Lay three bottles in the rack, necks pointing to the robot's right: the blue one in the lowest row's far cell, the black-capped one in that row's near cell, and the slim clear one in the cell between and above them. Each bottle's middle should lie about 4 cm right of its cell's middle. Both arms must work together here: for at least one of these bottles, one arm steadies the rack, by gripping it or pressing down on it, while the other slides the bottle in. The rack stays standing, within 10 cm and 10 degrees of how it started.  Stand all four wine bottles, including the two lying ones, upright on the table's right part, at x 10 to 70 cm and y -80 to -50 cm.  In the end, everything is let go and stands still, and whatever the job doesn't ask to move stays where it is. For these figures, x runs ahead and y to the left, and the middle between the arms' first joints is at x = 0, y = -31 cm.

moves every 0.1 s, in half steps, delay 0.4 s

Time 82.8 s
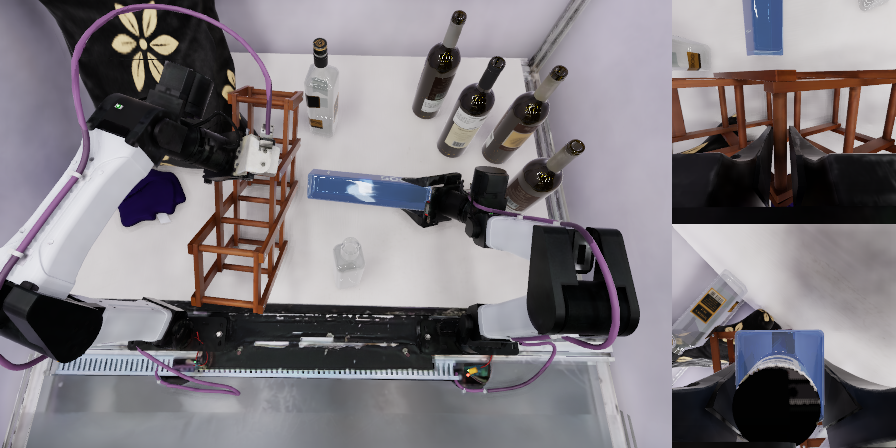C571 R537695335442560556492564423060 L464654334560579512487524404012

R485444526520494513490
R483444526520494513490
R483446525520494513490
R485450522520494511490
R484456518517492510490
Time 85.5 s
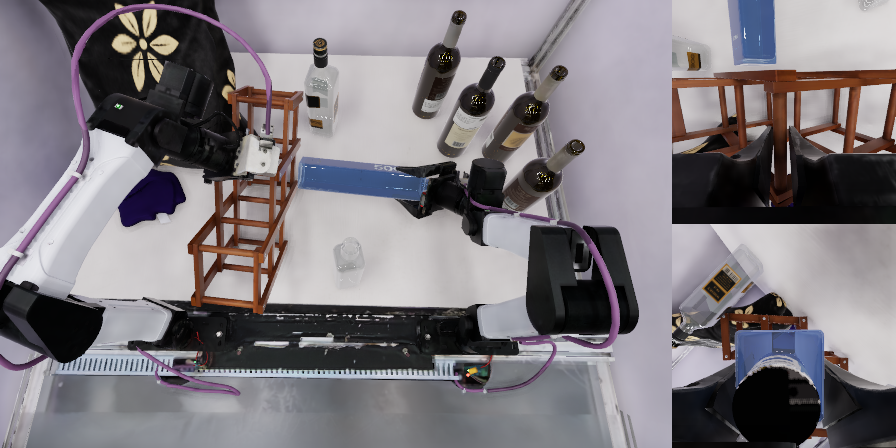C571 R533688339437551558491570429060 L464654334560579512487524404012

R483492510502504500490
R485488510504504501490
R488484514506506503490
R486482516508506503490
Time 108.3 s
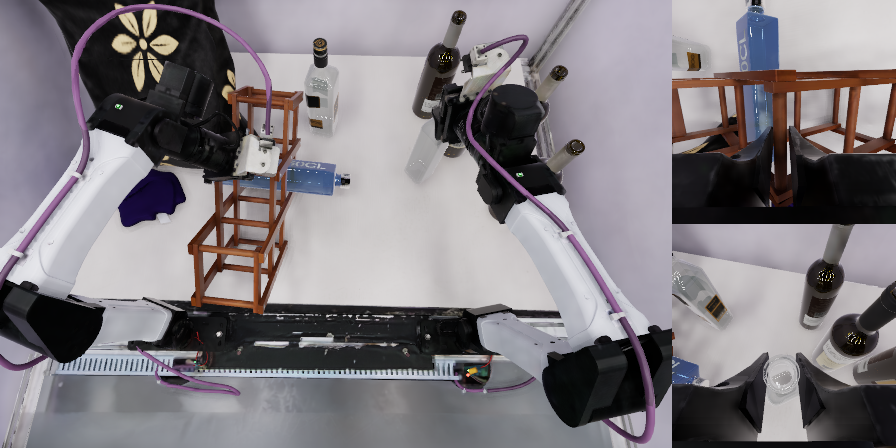C571 R551646358481535592598502519029 L464654334560579512487524404012

R501534504496502501526
R501550496488502500500
R503566492481502496500
R502570488479502497500
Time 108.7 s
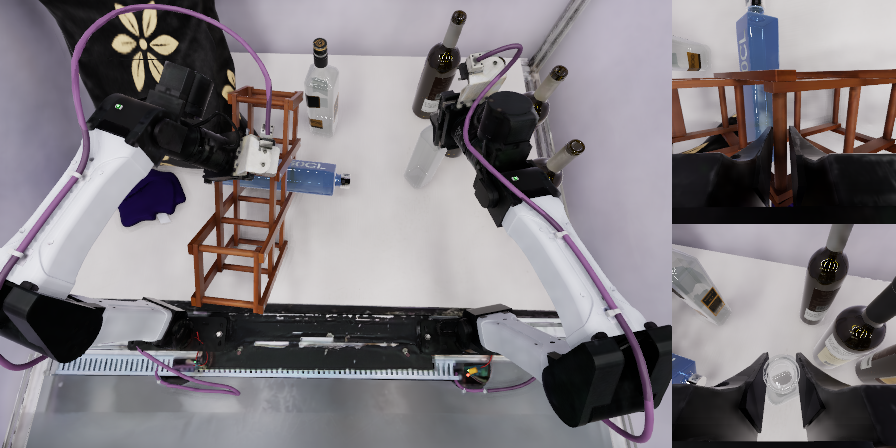C571 R551648358481535592598502520040 L464654334560579512487524404012

R502570488479502497500
R510572456471500496500
R516564425465500495500
R514526397471496496500
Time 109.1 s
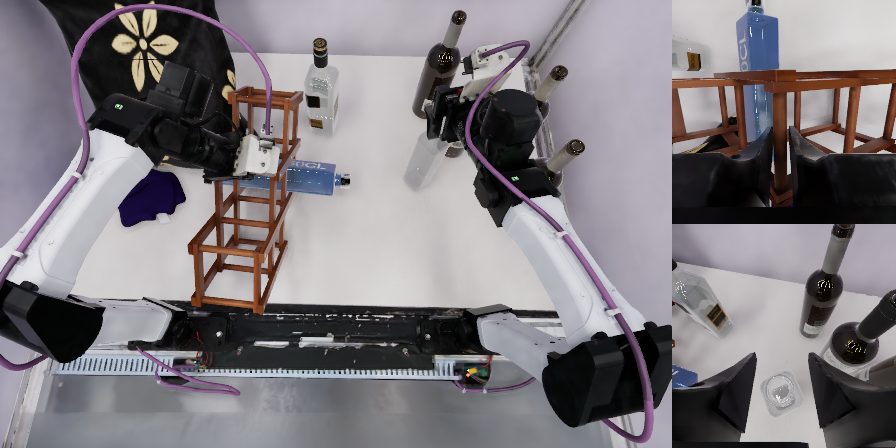C571 R551645360480529594598502520054 L464654334560579512487524404012

R510480380482496500500
R484442385495488505500
R461434394497480506500
R409428458501470508510
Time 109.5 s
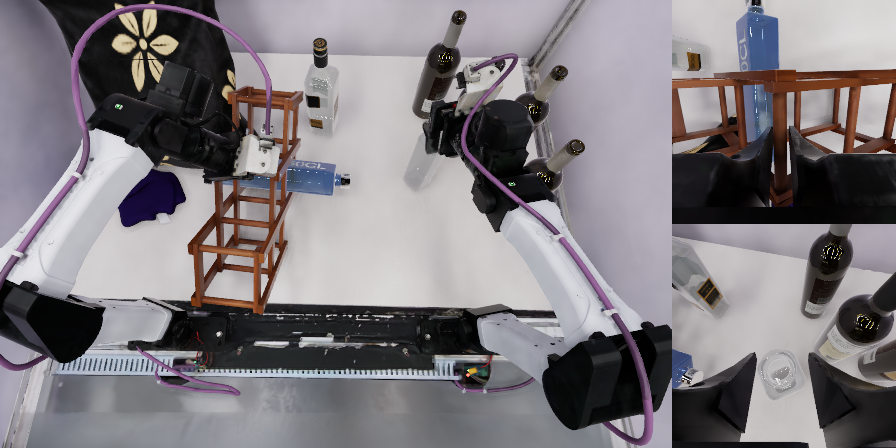C571 R552654354481540590598502520054 L464654334560579512487524404012

R364414512508460511510
R348430569509464507508
R355452603510470503500
R365478619510480501500
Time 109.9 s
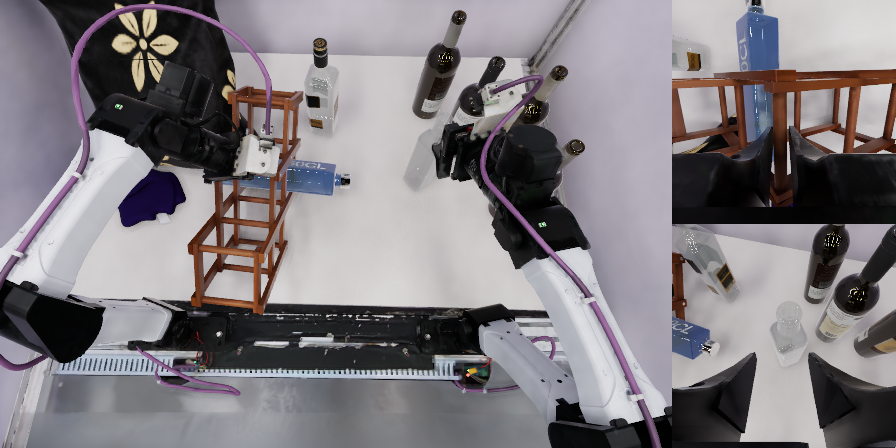C571 R551645339477539589597503524056 L464654334560579512487524404012

R373480622514484500500
R376472624518488502500
R380476627518490502500
R399490617514494502500
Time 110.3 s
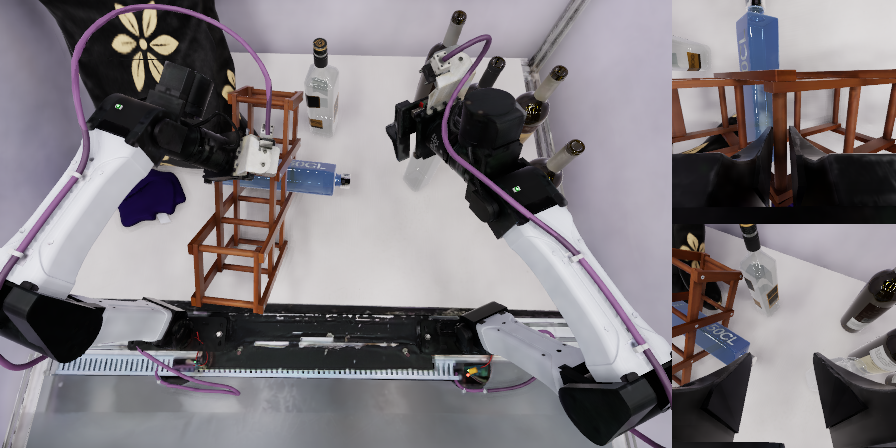C571 R529639348459539583590504543065 L464654334560579512487524404012

R415502602510496501500
R444506574506498501500
R461504556504500501500
R476492532
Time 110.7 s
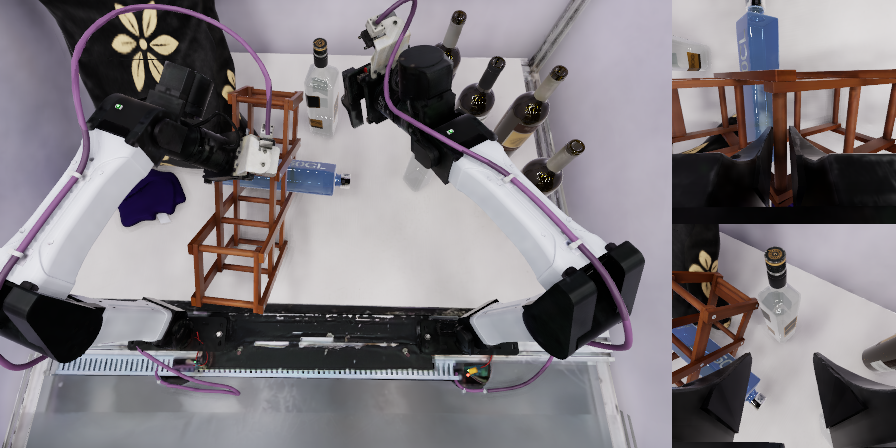C571 R510642367453538580587503550065 L464654334560579512487524404012

R484480518506500501500
R487474512508500503500
R489474510508500503500
R489478508506500501500
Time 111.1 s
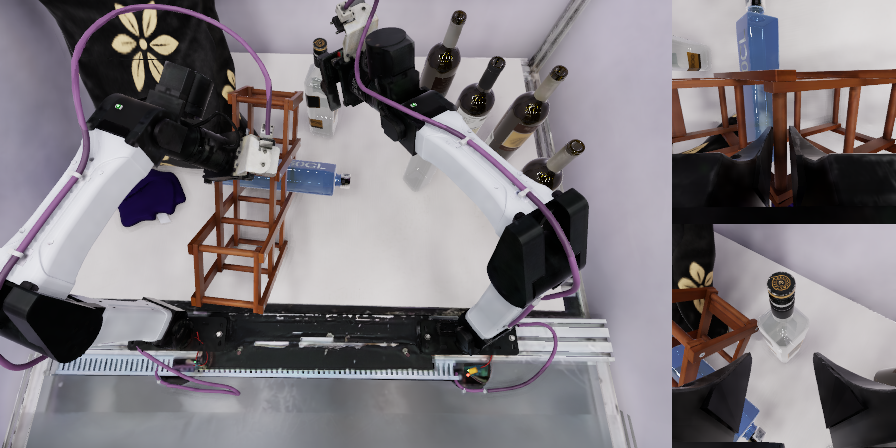C571 R502648378453540579586502551065 L464654334560579512487524404012

R489480508506500501500
R491482507
R492492503
R496500503
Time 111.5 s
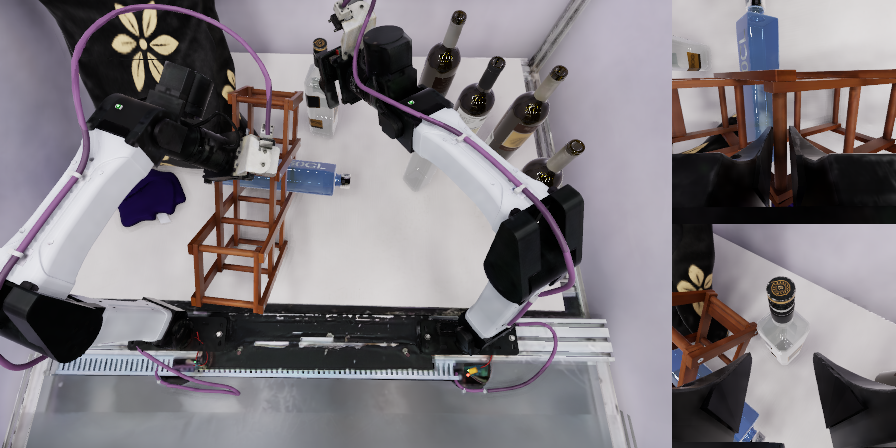C571 R501648379453539579586502551065 L464654334560579512487524404012

hold
hold
hold
hold
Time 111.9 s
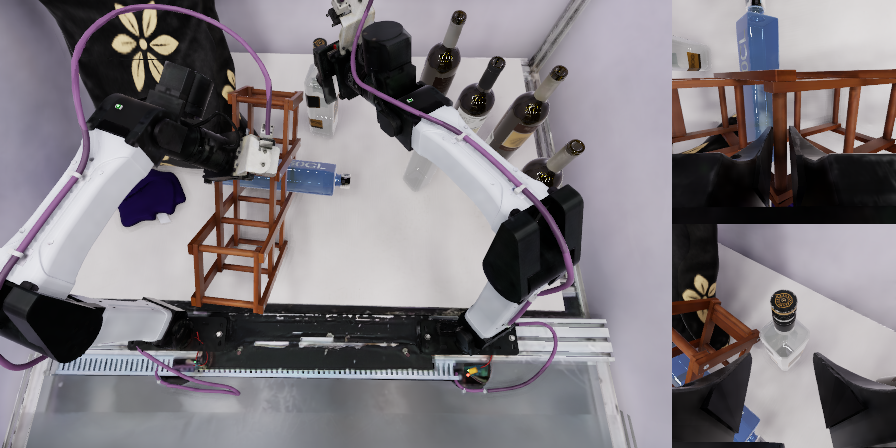C571 R500645380452537580586502551065 L464654334560579512487524404012

hold
R489500522502504500500
R478502543502508502500
R468516559502506500500
R464536563496502499500
R471542552
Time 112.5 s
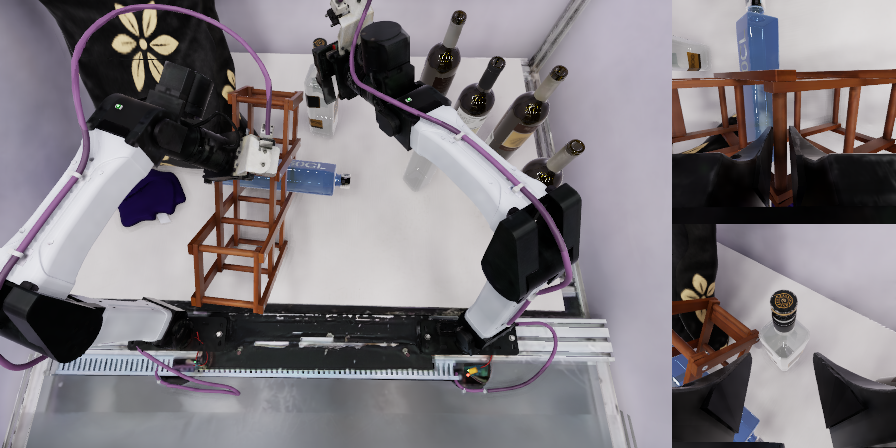C571 R500645380453537580586501551065 L464654334560579512487524404012

R476534546
R484526530
R489518524
R495516511
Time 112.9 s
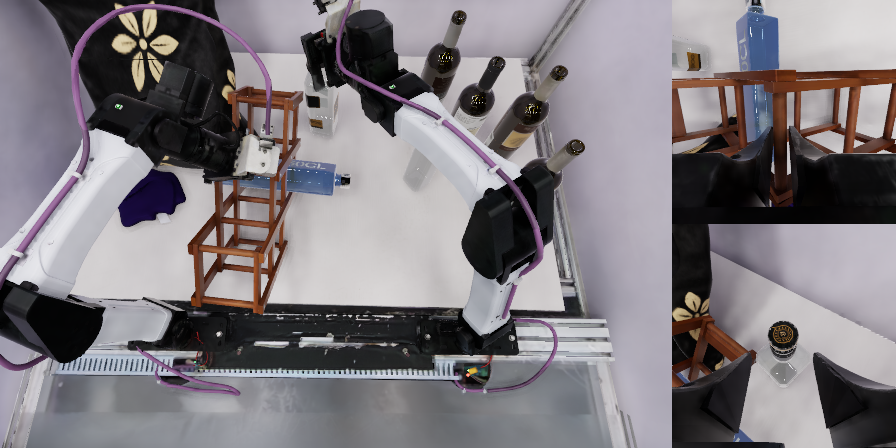C571 R495647389454535582587501549065 L464654334560579512487524404012

R500516502
R503518495494500497500
R503516495
R503516495
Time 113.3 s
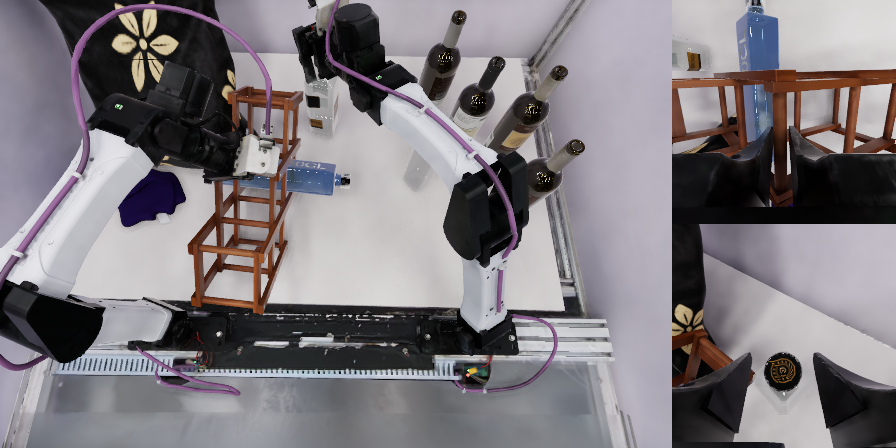C571 R491649396454534582587501549065 L464654334560579512487524404012

R503516495
R504514497
R502512498
R502508500498500500460
R502502500500500500460
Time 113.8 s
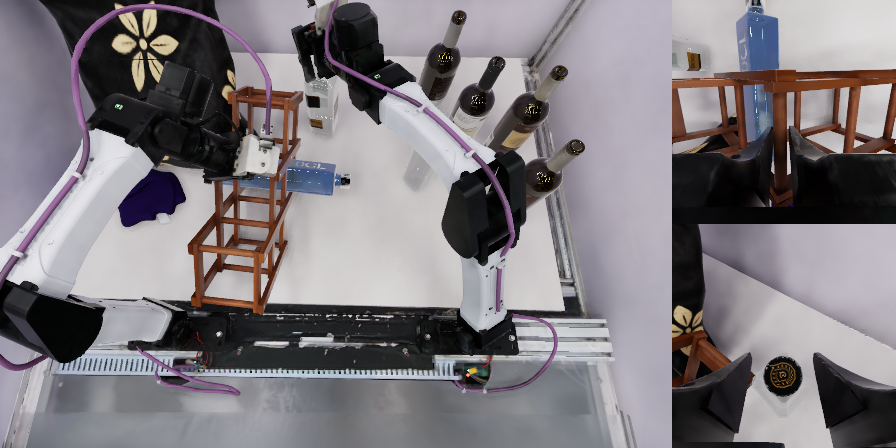C571 R491650396454535582587501549065 L464654334560579512487524404012

R502500500500500502460
R500500500500500502472
R500500500500500502473
R500500500500500502473
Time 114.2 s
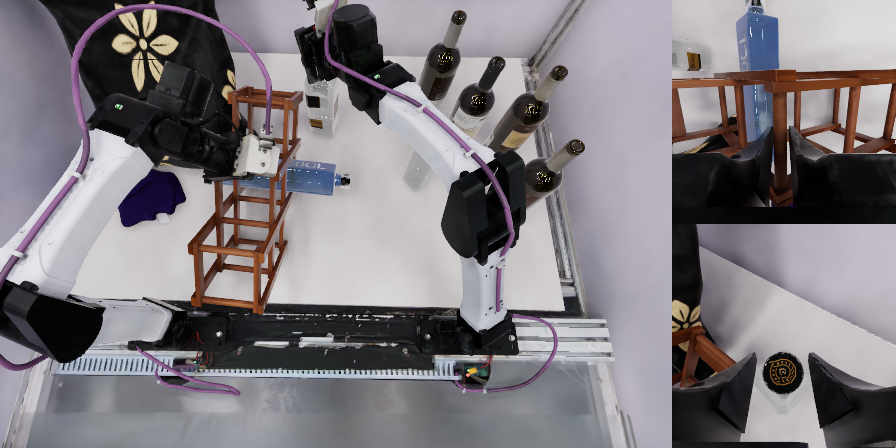C571 R491651395454537581587501549041 L464654334560579512487524404012

R516470496500498500490
R529442492498498498490
R544422486497502494490
R554404479499508492490
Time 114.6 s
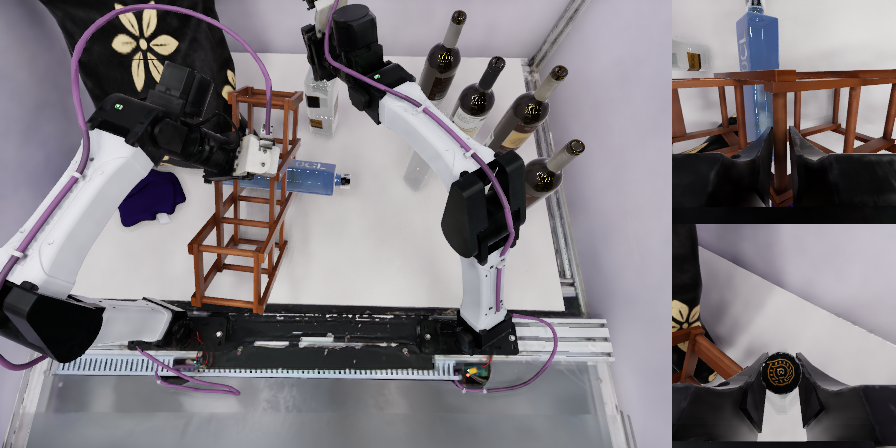C571 R491651395455537581587500549028 L464654334560579512487524404012

R561394459499512494490
R564382437501516496490
R578350405504524499490
R595320380509532505490
R604296361516540514490
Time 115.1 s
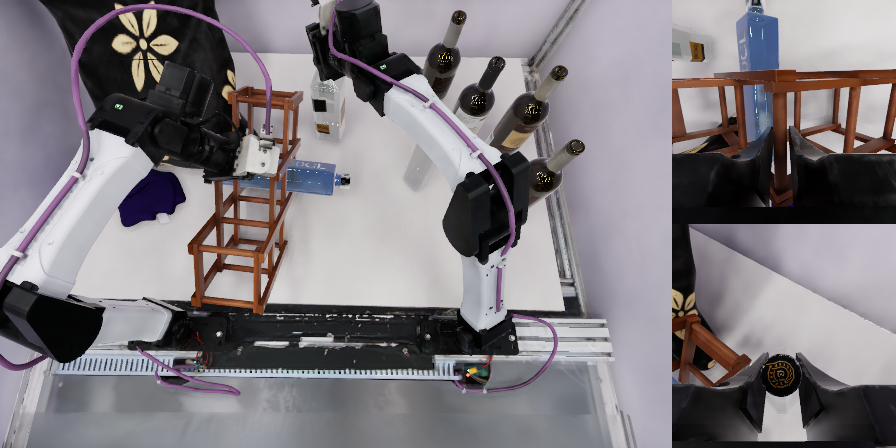C571 R495651393457546578588500548028 L464654334560579512487524404012

R603286349523542523490
R595310342528542528490
R593346340528542528490
R591400350530540526490
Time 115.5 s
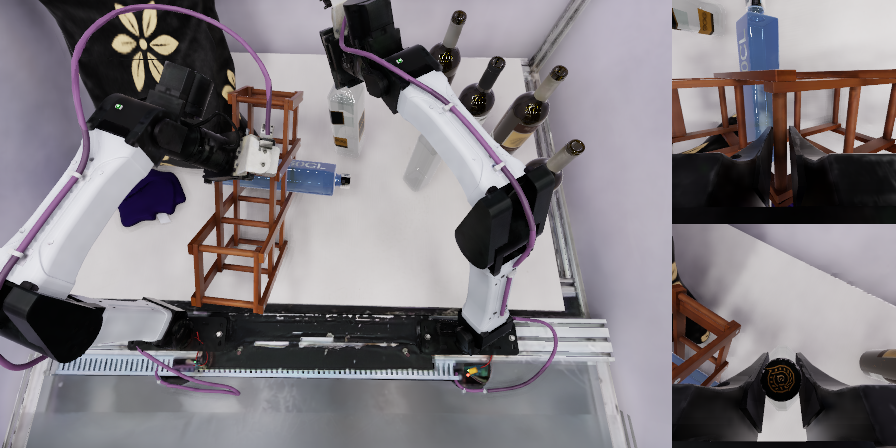C571 R506647382469558575592498540028 L464654334560579512487524404012

R586434363532540524490
R574474395535534521490
R560488423541528519490
R545492458545522518490
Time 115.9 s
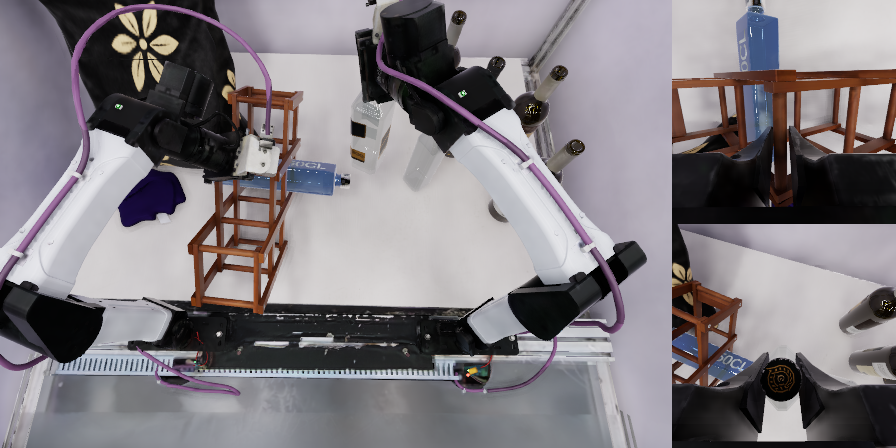C571 R518627358478551583597501525028 L464654334560579512487524404012

R532490480545518516490
R518484500541514519490
R510480511537512521490
R504478514529508520490
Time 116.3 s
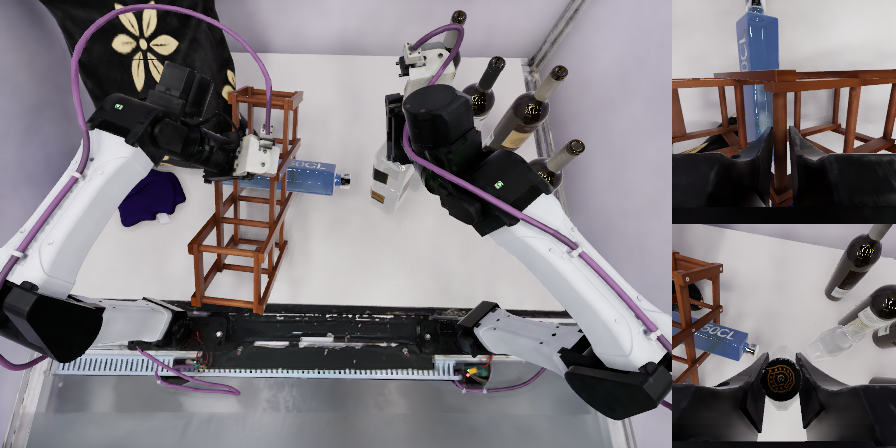C571 R529635337487549586599499515028 L464654334560579512487524404012

R502480514525508517490
R502460512525506517490
R502444514526506517490
R502438512525506517490
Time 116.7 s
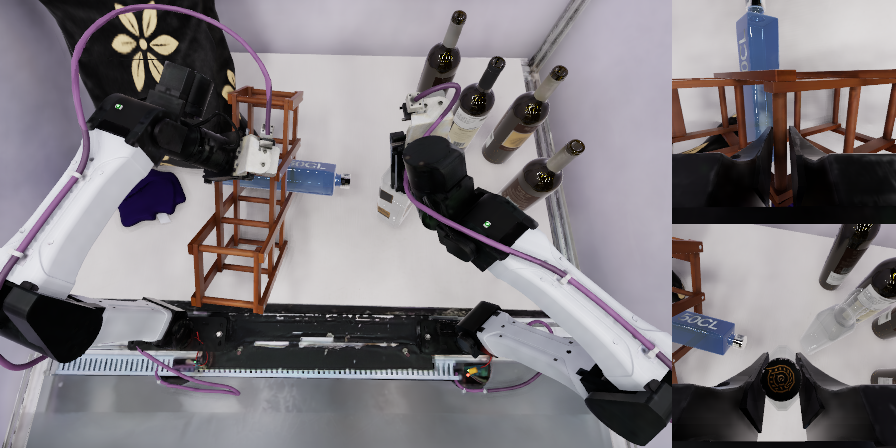C571 R532647333491546588599497512028 L464654334560579512487524404012

R502438512524506515490
R502438512524506515490
R502438512524506515490
R501440510522506515490
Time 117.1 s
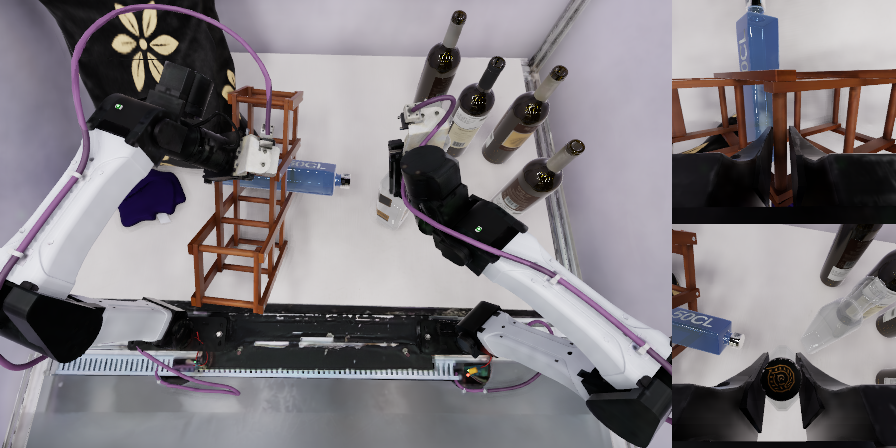C571 R532652333491546588599497512028 L464654334560579512487524404012

R499448510520506513490
R497464508513504508490
R495480509509500505490
R495490505
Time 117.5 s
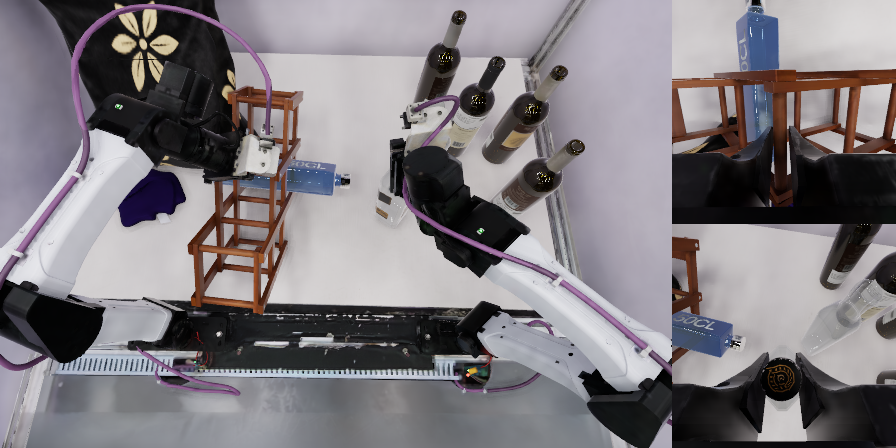C571 R532649334491543590599498511028 L464654334560579512487524404012

R494496503
R496500501
hold
hold
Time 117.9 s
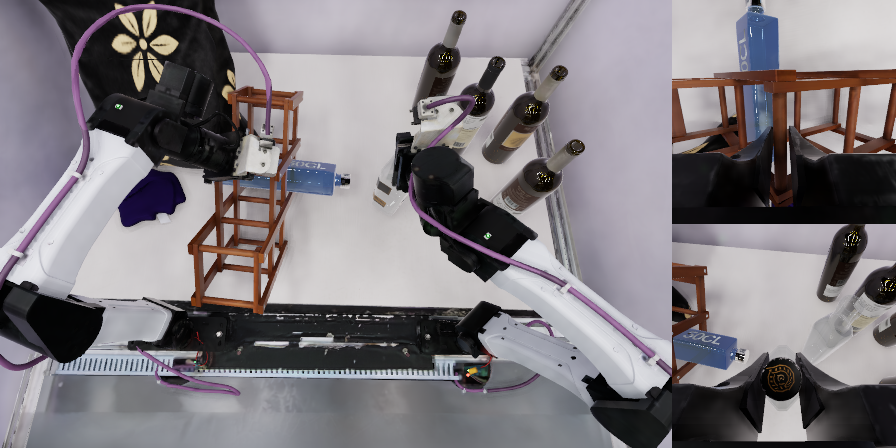C571 R533644335491536593600502509028 L464654334560579512487524404012

R498502500
R498502500
R498520498488498502490
R497538494476498501490
R497552496472500500490
R500562498469500498490
R502552500479502497490
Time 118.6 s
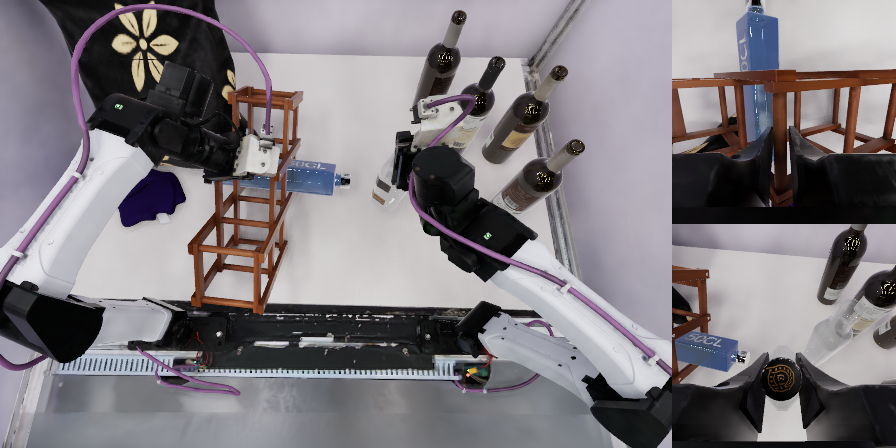C571 R532644335491535593600502509028 L464654334560579512487524404012

R504536499490502499490
R504520497
R502520498
R504518497
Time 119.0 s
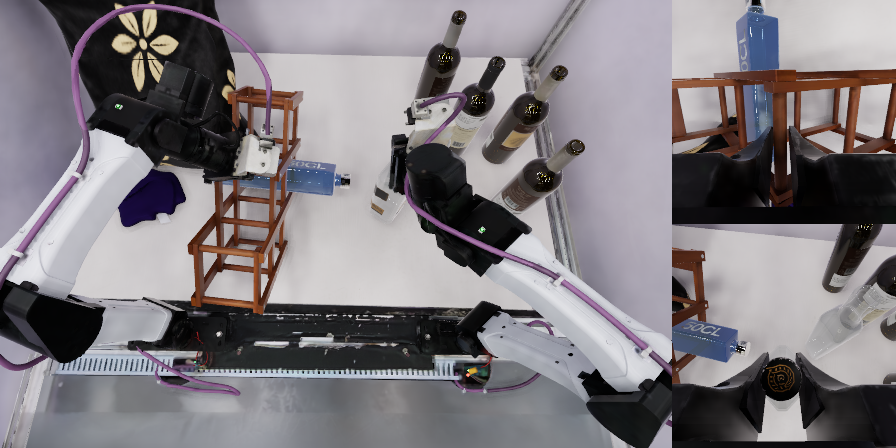C571 R532650335490543590599502510028 L464654334560579512487524404012

R504516497
R504516499
R504516497
R502514498496502501540
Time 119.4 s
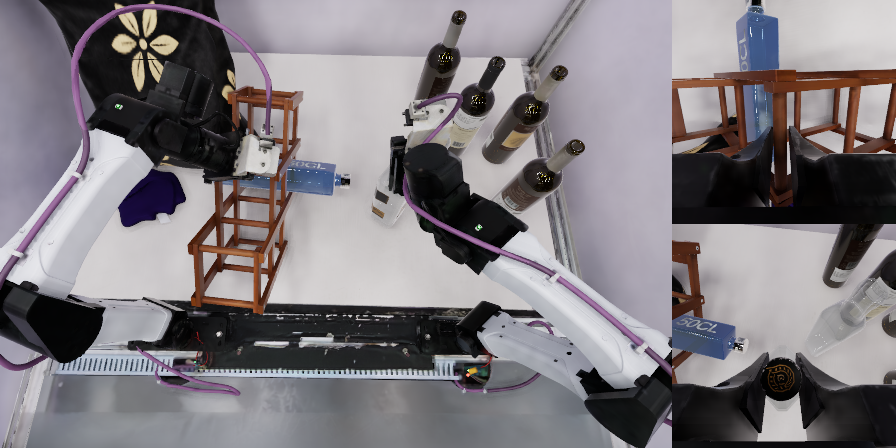C571 R532651335490545589599501510028 L464654334560579512487524404012

R502510500496502501540
R504512497496502499540
R509524491491500493521
R511528488488500489517
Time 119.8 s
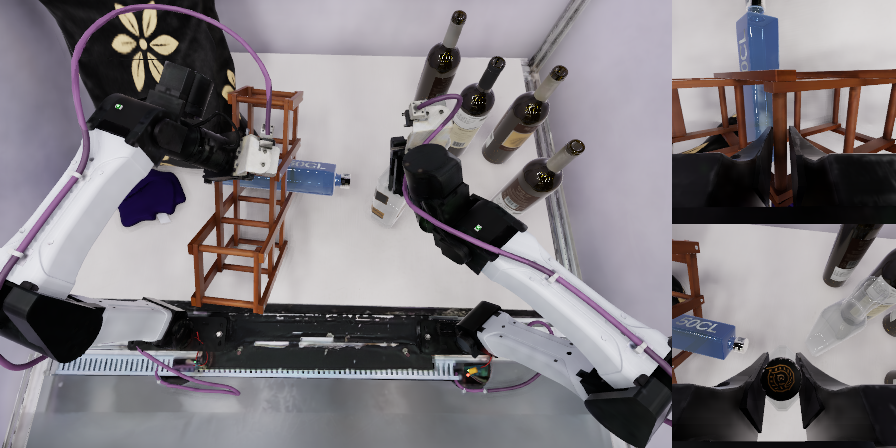C571 R532652335490545589599502510029 L464654334560579512487524404012

R511528490488500489511
R511528490488500489500
R509524491491500491500
R505518493493500493500
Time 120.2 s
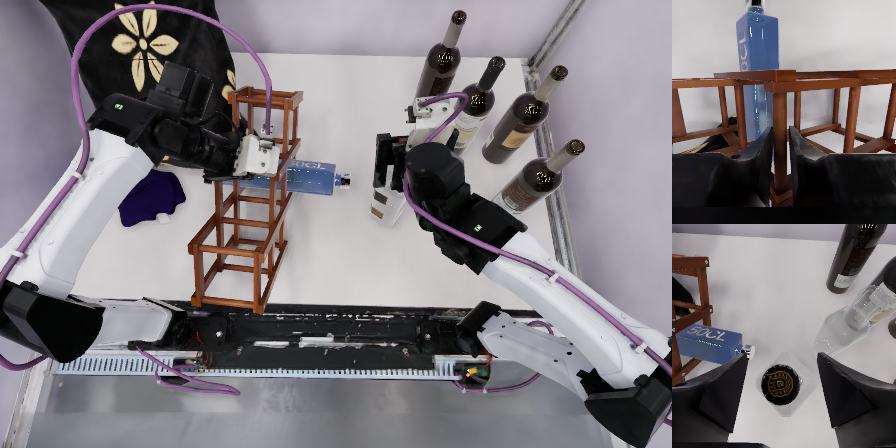C571 R530649336489541590599506510078 L464654334560579512487524404012

R505508489486484474500
R504500485479468450500
R494476487479452434500
R482454488482438428500
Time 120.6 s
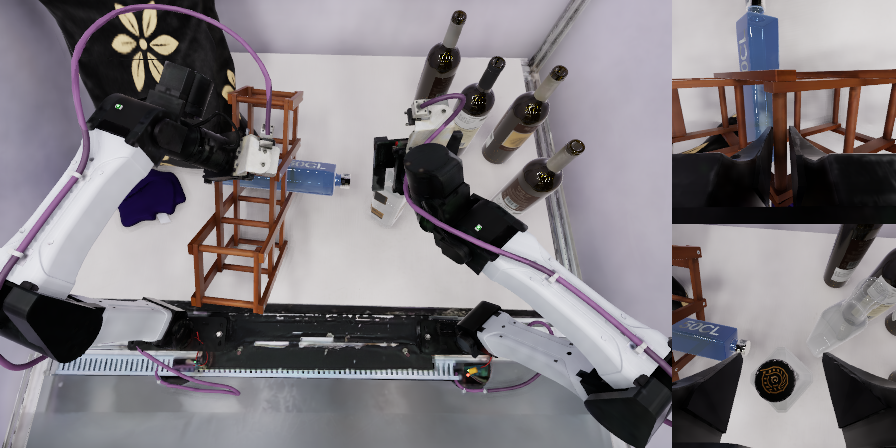C571 R532652335490544589600503509084 L464654334560579512487524404012

R475450483482430426500
R473456479481424422500
R470468474479422422500
R467480468477418422500
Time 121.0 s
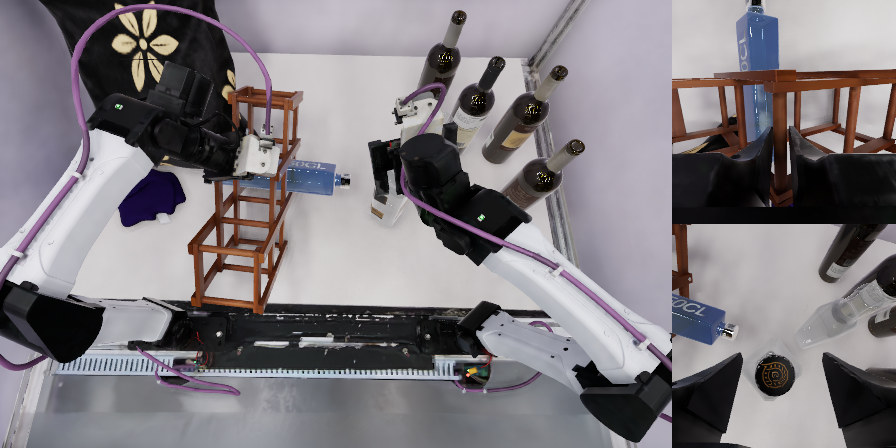C571 R533650334490553584597486520084 L464654334560579512487524404012

R471492464478418424500
R477498463478418424500
R481504462478420426500
R483506464478420428500
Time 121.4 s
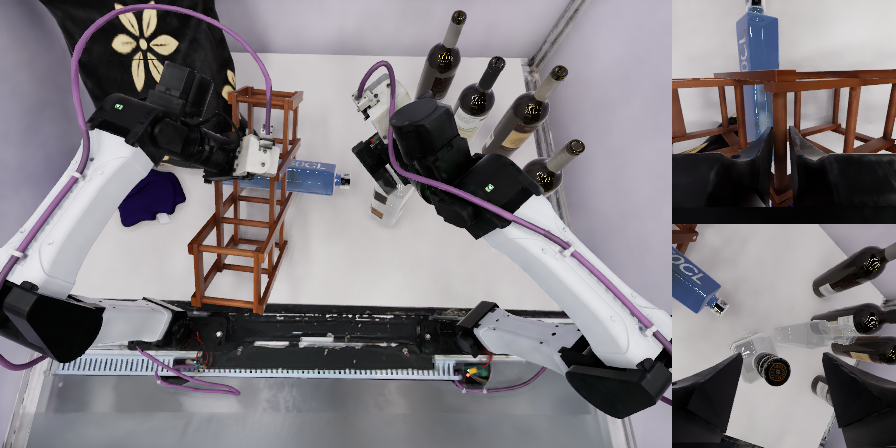C571 R530640334485563576577459549084 L464654334560579512487524404012

R487512465478420428500
R491514467476420429500
R496518470476420429500
R498520474476420429500
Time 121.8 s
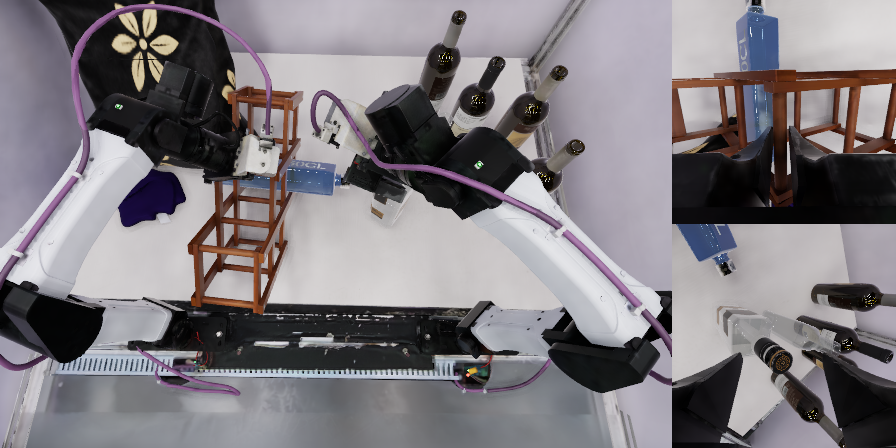C571 R527637331484576563538446575084 L464654334560579512487524404012

R503526479474422429500
R506528483472422429500
R511540490470426429500
R517554494468430430500
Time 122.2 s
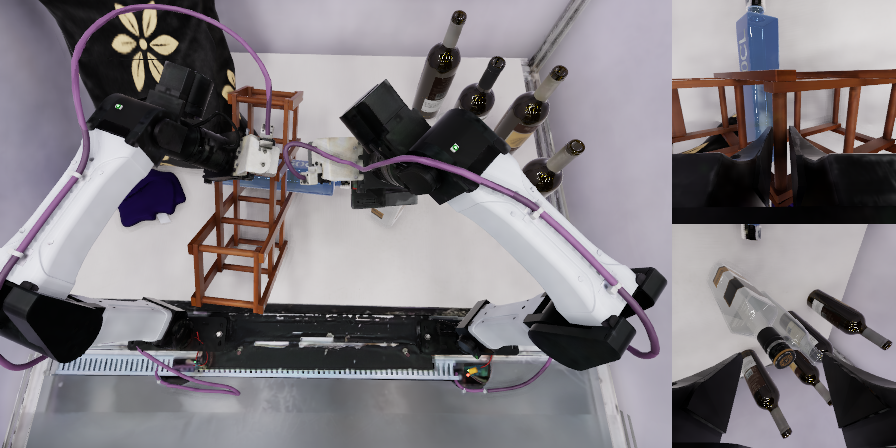C571 R526637329491586550493449586084 L464654334560579512487524404012

R519562504471440437500
R515568510475448447500
R513564504478464461500
R512554498482476472500
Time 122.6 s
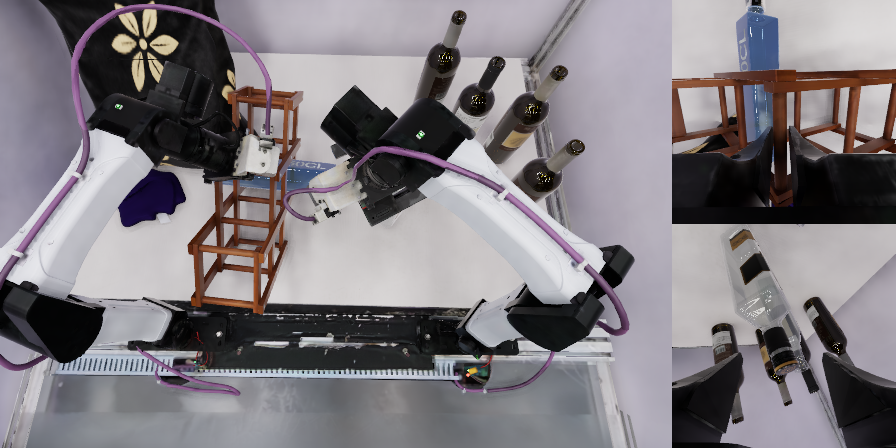C571 R526642328504593538452469582084 L464654334560579512487524404012

R506534497488486484500
R502520498492490489500
R500514500495494493500
R500512500495494493500
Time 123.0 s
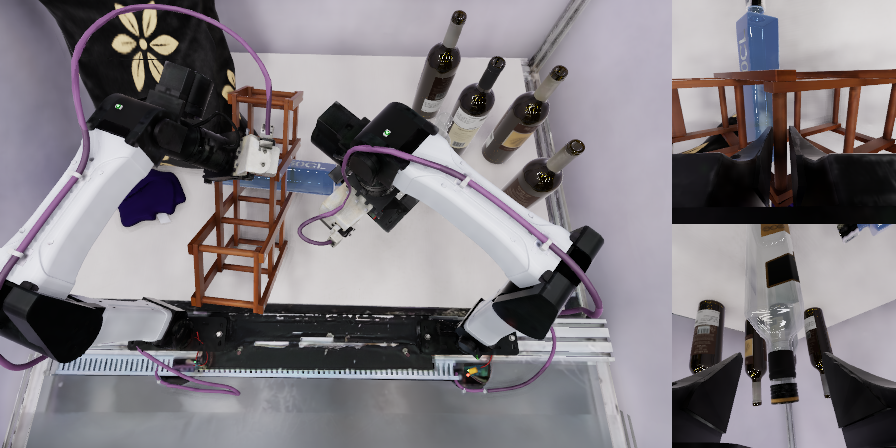C571 R527650329518594529431491571084 L464654334560579512487524404012

R500514500495494493500
R500512500495496493500
R502512500495496495500
R502508498495498497500
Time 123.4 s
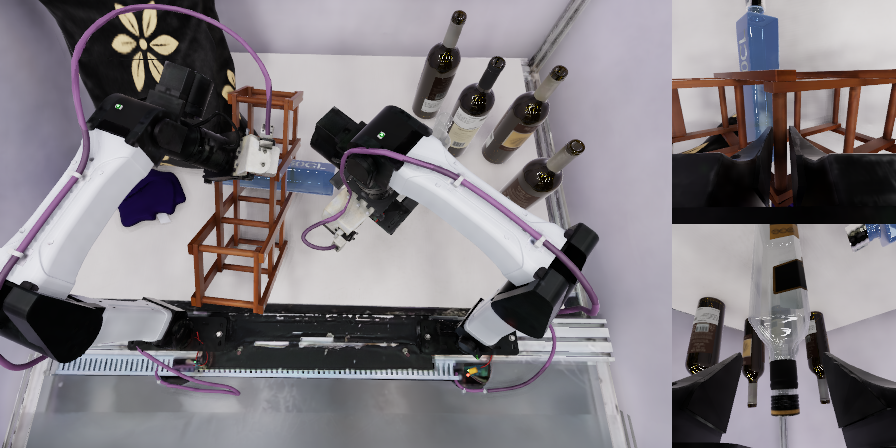C571 R527652329520594528428494569084 L464654334560579512487524404012

R504504497
hold
hold
hold
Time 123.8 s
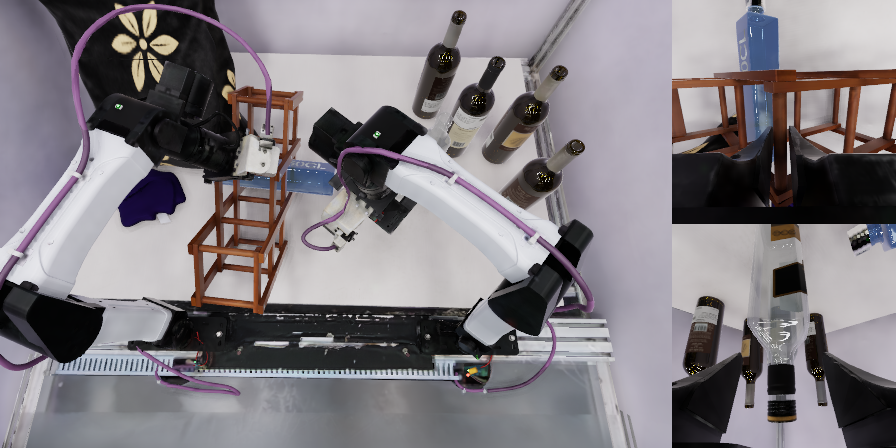C571 R527654329521594527427497568084 L464654334560579512487524404012

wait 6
R497512508504488499500
R495522519508476501500
R499538522508480503500
R500534526511488509500
R501520522512496511500
